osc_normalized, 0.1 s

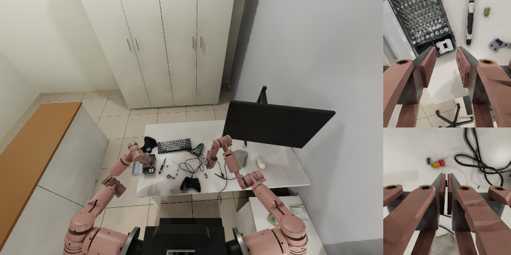R 475 -140 101, 4 8 -100, 90 43 7, 2. L 474 297 135, 12 -3 -99, -25 -97 0, 27. Camera -53 -36 1205, 64 2 -77, 1 -100 -1

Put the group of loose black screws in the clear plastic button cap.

[-0.085, 0.159, -0.004, 0.028, -0.017, 0.016, 0.98, 0.000, 0.000, 0.000, 0.000, 0.000, 0.000, 0.31]
